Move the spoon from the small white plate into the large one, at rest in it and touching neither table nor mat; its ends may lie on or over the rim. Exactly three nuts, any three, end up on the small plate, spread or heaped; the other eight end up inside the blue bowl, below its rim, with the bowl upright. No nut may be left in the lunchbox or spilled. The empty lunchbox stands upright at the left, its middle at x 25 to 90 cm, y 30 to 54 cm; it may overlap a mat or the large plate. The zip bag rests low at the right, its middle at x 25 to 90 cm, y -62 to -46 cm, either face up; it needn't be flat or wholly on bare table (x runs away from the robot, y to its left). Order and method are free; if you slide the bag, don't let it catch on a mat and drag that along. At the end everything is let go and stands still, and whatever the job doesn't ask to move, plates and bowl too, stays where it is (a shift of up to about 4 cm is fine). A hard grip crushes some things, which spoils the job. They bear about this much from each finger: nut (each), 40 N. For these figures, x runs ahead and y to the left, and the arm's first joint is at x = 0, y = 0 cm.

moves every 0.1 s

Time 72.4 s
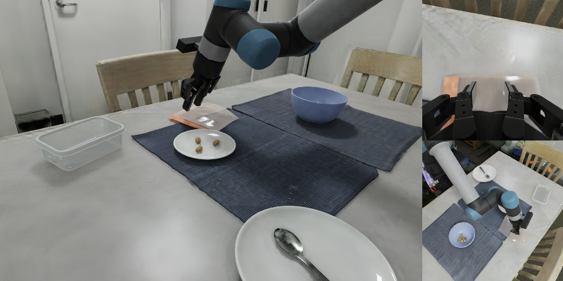C528 R490574441470592524562499578040

R500508498
R500505498
R500503499
R500502499
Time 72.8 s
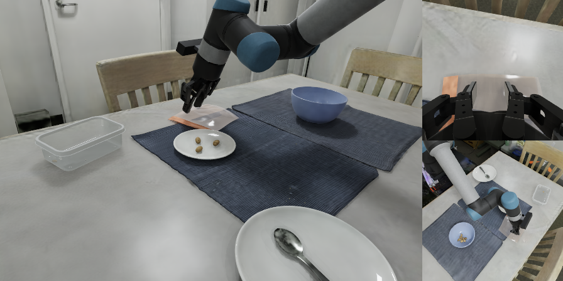C528 R490576441471593524562499578040

hold
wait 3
R496499508500501501500
R488500529503505504500
R478499554507511507500
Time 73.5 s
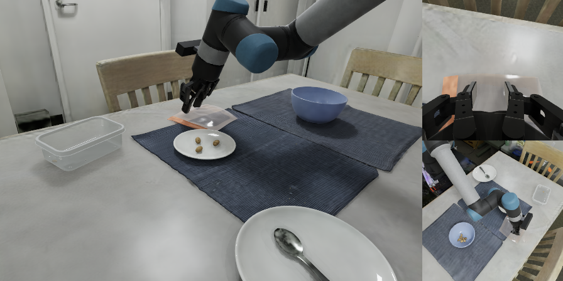C528 R490576441471592524563500578040

R471499576510515511500
R469499584512517513500
R475499574511515512500
R483499553508511508500
